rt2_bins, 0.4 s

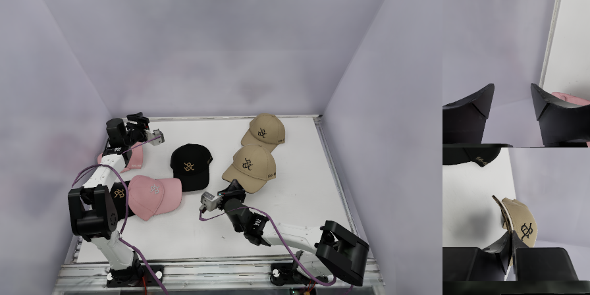R 299 -68 167, 92 27 -27, 31 -15 94, 5. L 569 314 227, 87 -38 -30, -35 -5 -94, 60. Camera -92 -18 985, 56 0 -83, -2 -100 -1

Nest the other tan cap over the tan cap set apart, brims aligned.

0 199 92 144 144 110 136 254 128 128 128 128 128 128 81
